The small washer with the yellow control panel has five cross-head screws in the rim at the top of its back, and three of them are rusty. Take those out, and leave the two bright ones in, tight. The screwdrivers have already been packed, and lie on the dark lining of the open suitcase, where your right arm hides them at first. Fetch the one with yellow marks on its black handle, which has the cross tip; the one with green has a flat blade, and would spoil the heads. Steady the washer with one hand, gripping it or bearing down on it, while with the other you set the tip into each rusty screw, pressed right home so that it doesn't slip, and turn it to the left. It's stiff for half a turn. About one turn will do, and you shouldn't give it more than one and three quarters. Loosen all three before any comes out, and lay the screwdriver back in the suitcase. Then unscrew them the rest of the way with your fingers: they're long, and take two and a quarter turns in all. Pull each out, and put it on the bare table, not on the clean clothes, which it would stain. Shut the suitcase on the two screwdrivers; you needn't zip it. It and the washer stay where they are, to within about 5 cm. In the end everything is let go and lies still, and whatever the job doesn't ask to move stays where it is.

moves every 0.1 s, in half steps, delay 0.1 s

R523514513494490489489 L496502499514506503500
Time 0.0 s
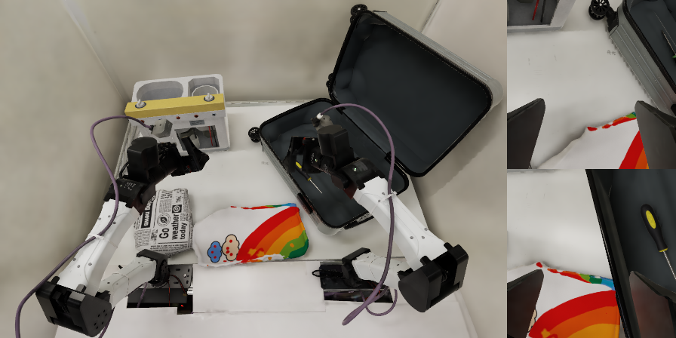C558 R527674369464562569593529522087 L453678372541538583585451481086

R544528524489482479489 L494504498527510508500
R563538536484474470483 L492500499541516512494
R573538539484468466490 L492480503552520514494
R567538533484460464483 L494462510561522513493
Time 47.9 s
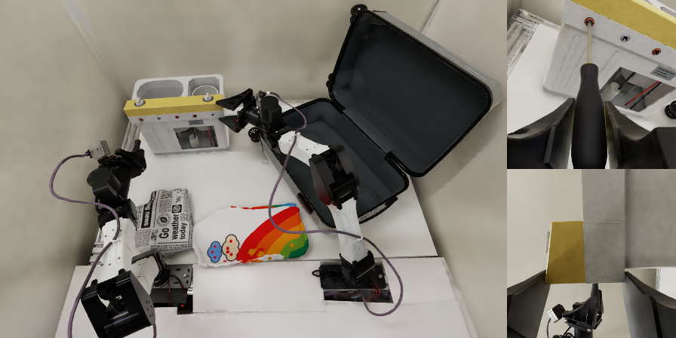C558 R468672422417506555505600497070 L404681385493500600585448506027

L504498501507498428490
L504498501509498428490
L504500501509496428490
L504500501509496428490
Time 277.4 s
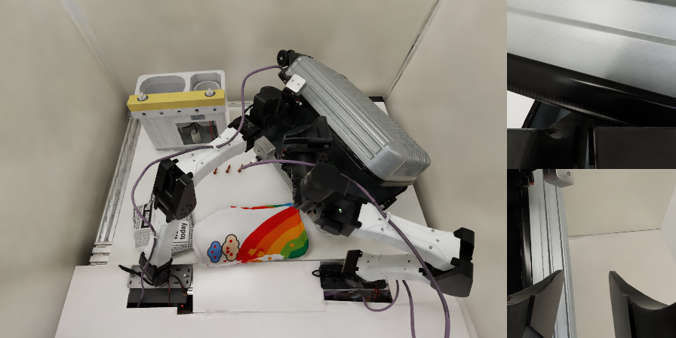C558 R530626359506488599506401488046 L533674413572518568569496428000

R488510502499494504500 L451478476515500489500
R490506503499496504500 L453478477516500487500
R490504503500494504500 L457474479516500487500
R490502503 L459480479515500489500
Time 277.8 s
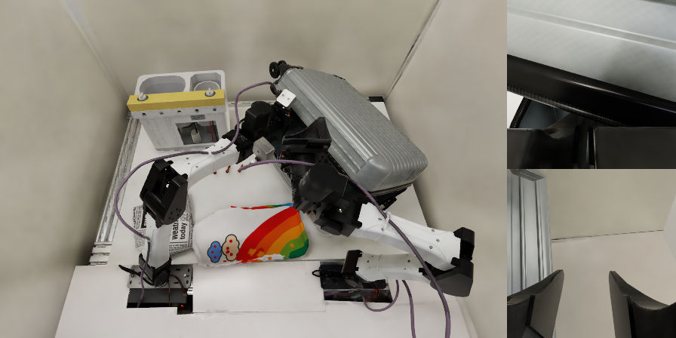C558 R530627359506489599506401489046 L526684410571520568570496428000

R493502502 L462478481519500486500
R496502500 L464470483519500486500
L465478484518502488500
L471476486519502484500
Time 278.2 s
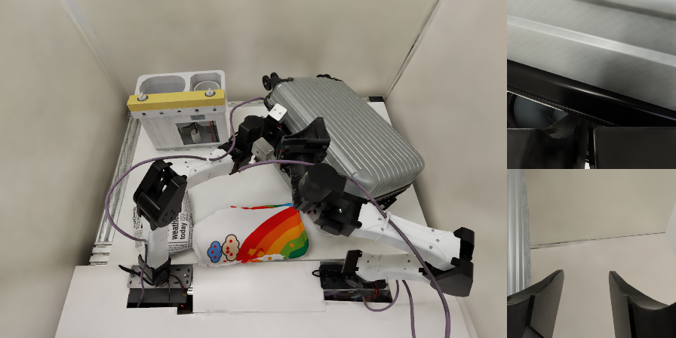C558 R529627359504489599508401488046 L521695407570522568570496429000

L477460489522502483500
L478464489522502483500
L486452492523502481500
L493438497525502480500
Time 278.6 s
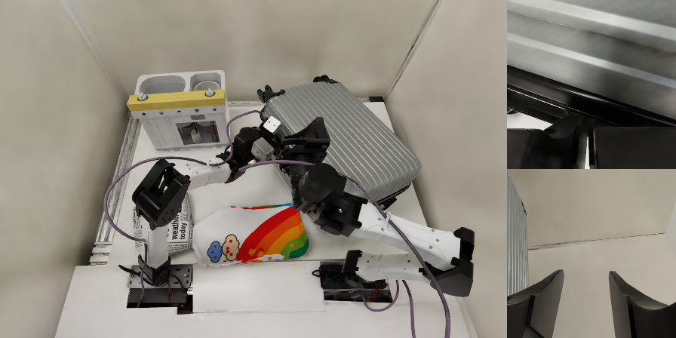C558 R529627359504489599508401488046 L516706404570524568571496429000

L496438499525504480500
L498442499523504481500
L498452499519504484500
L500454500517502485500
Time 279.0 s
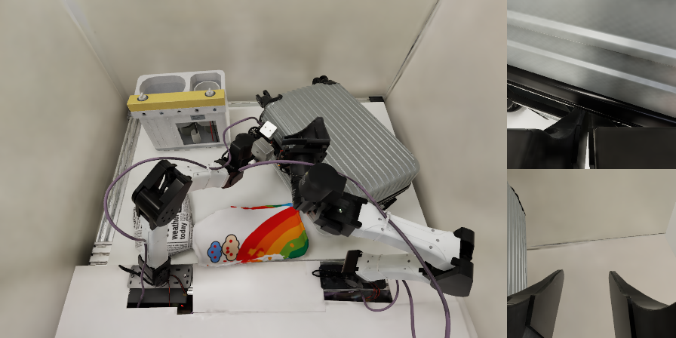C558 R529627359504489599508401488046 L515707404571518568570496429000

L500462500515502489500
L500468500513502490500
L500474500513502490500
L500480500512502492500
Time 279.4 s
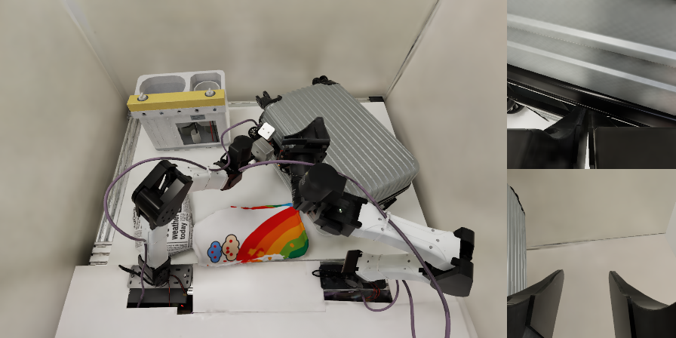C558 R529627359504489599508401488046 L515707404571515569570496429000

L498486499509502493500
L498490499509502493500
L498490499509502495500
L498490499506502496500
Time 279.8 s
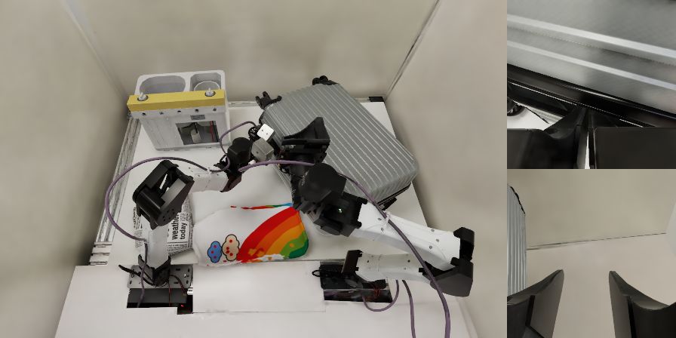C558 R529627359504489599508401489046 L515706404571512569570496429000

L498490499
L498490499
L498490499
L498490499
L498490499
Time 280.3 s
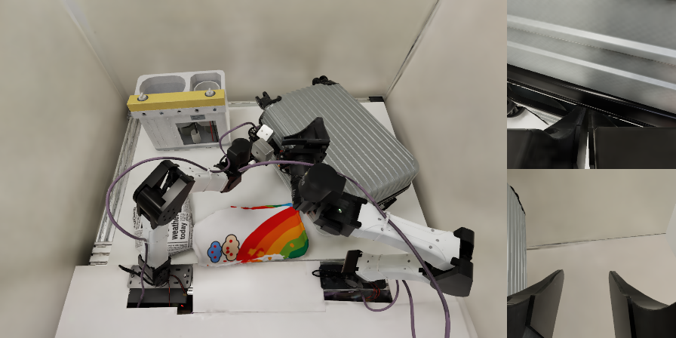C558 R529627359504489599507401489046 L515706404572511569570496428000

L498490499
L500490500
L500490500
L500490500
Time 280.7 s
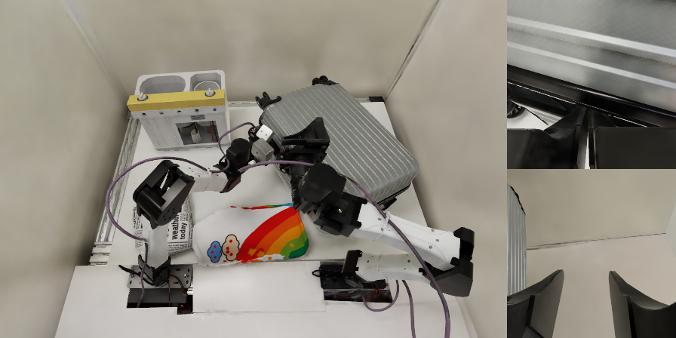C558 R529627359504489599507401489046 L515706404572511569569497428000

L500490500
L500490500
L500492500
L490492492
L481494482
L472494474
L468496468
L466496465497500501514
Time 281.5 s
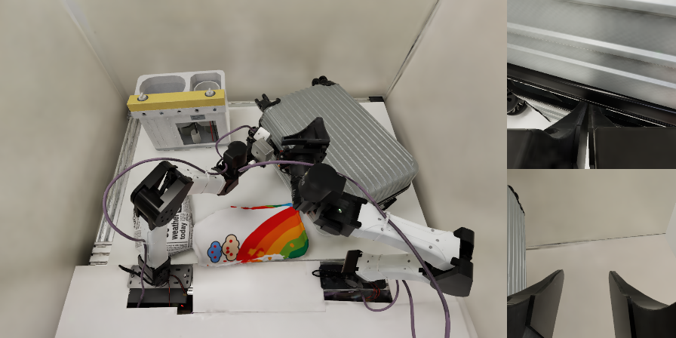C558 R529627359504489599507401489046 L512706401572509569569497428000

L467492463497500501507
L459476456500500500520
L452484453497500503512
L456500459493498506512
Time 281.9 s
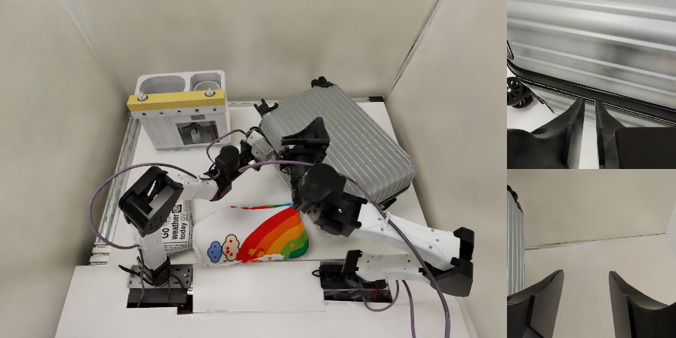C558 R529627359504489599507401489046 L507700395573504568568498427020

L461508467491498507530
L465518473487498510529
L465526473487498512520
L466530476485498511500
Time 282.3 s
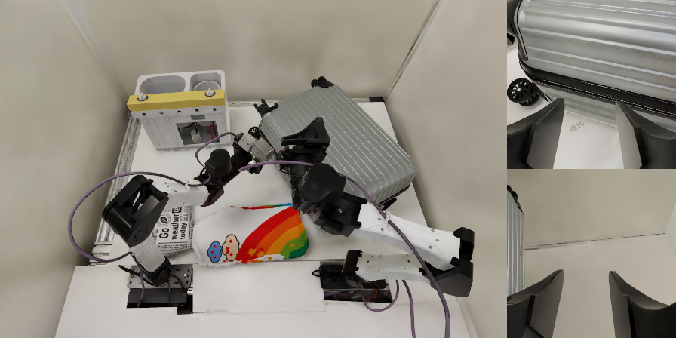C558 R529627359504489599507401489046 L504694391573500568568498427049

L470540477484498513500
L473550481481498516500
L475554482481498516500
L475552482481496516500
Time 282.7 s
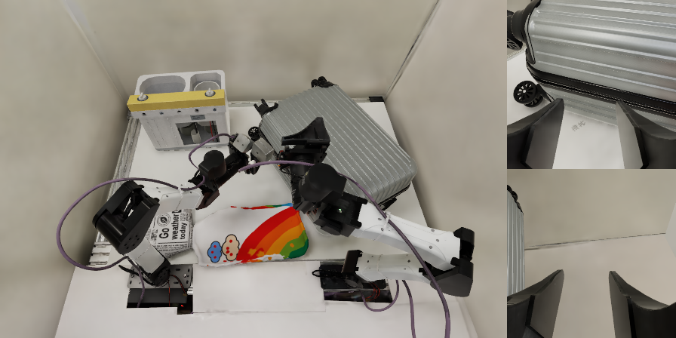C558 R529627359504489599508401489046 L502691389573498568568498427049

L473550481481496516500
L477552487481496516500
L480556490481496516500
L483562493481496516500
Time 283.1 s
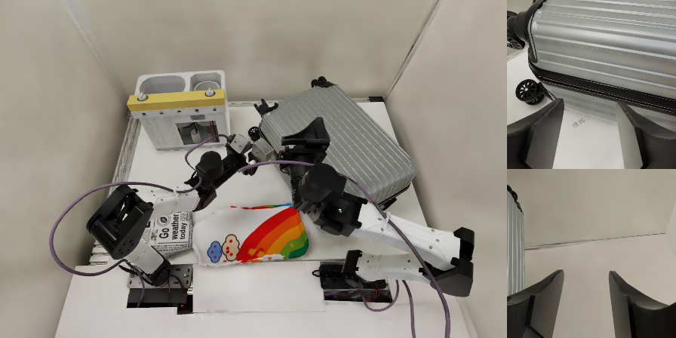C558 R529627359504489599508401489046 L500689388573498568568499427049

L485566494478496517500
L485564494481496516500
L484562496481496516500
L486556497481496514500
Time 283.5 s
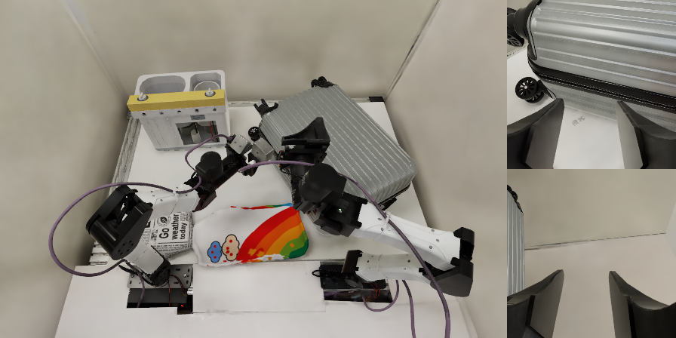C558 R529627359504489599508401489046 L500691387573501568568498427049

L488546497484498513500
L492534499487498510500
L494522498491498505500
L498512499
